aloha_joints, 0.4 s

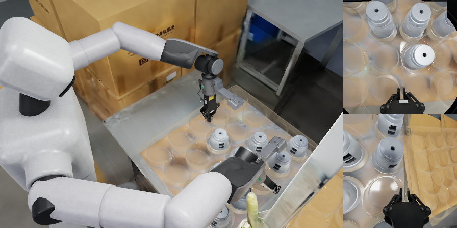R joints 99 33 -128 -70 109 37 -24, 635 -276 127, 54 -17 -83, 30 -88 38, 13. L joints -91 16 111 -50 -47 42 -59, 564 89 119, 2 -21 -98, -94 -32 5, 7. Camera 167 -542 1045, 21 59 -78, 94 -34 0
[-1.580, 0.287, 1.932, -0.873, -0.827, 0.741, -1.031, 0.10, 1.726, 0.584, -2.232, -1.229, 1.898, 0.653, -0.416, 0.18]

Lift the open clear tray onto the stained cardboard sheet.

[-1.580, 0.287, 1.932, -0.873, -0.826, 0.741, -1.030, 0.42, 1.724, 0.584, -2.229, -1.226, 1.894, 0.656, -0.414, 0.54]
